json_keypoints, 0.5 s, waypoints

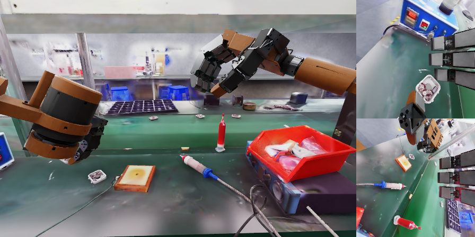R 514 -91 280, -23 47 -85, -97 -3 24, 69, tips -134 -46 136, -172 -125 132, -147 -153 129, -123 -179 116. L 502 335 88, -34 23 -91, 24 96 16, 45, tips -132 57 131, -148 119 127, -112 136 127, -89 161 116. Base. Camera 72 1 364, 94 0 -35, 0 -100 0
{"right": {"points": [541.2, -147.4, 382.2, 556.6, -89.1, 269.3, 470.5, -91.9, 291.1], "thumb": [-133.7, -46.3, 136.4], "index": [-172.0, -125.2, 131.8], "middle": [-147.0, -152.9, 129.3], "ring": [-123.0, -178.7, 116.2]}, "left": {"points": [543.0, 307.0, 196.9, 509.5, 366.1, 92.8, 494.0, 304.1, 82.7], "thumb": [-132.0, 57.1, 131.2], "index": [-147.6, 119.1, 127.2], "middle": [-112.4, 135.8, 127.2], "ring": [-88.6, 160.6, 115.7]}, "base": [0.0, 0.0, 0.000]}

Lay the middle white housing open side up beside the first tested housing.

{"right": {"points": [541.2, -147.6, 382.4, 556.5, -89.3, 269.6, 470.9, -92.0, 291.2], "thumb": [-133.8, -46.3, 136.4], "index": [-172.3, -125.4, 131.7], "middle": [-147.6, -153.3, 129.2], "ring": [-123.1, -178.8, 116.2]}, "left": {"points": [538.8, 308.2, 140.3, 505.6, 367.3, 36.3, 489.3, 307.0, 26.5], "thumb": [-131.7, 56.6, 131.7], "index": [-147.1, 118.8, 127.9], "middle": [-112.1, 135.5, 127.2], "ring": [-88.0, 160.0, 115.7]}}
